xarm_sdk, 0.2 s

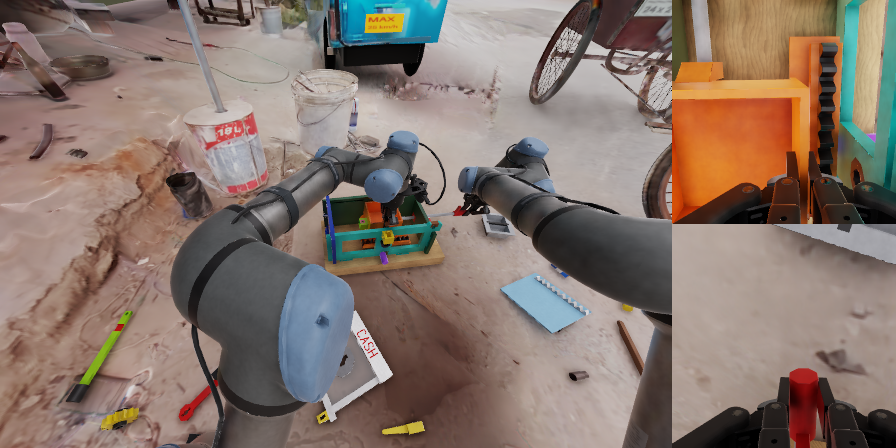R 763 -442 88, 14 19 -97, -97 -17 -17, 20. L 631 -119 144, -1 1 -100, -99 -17 1, 7. Camera 94 4 750, 66 6 -75, 6 -100 -3
right.set_servo_cartesian([762.9, -441.7, 88.2, -170.0, 9.3, -78.6])
right.set_gripper_position(197)
left.set_servo_cartesian([630.5, -118.5, 144.0, 179.7, 0.3, -80.3])
left.set_gripper_position(64)

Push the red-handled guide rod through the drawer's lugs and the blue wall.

right.set_servo_cartesian([761.9, -429.3, 89.4, -169.9, 9.4, -78.5])
right.set_gripper_position(3)
left.set_servo_cartesian([631.2, -115.0, 145.0, 179.8, 0.2, -80.3])
left.set_gripper_position(0)
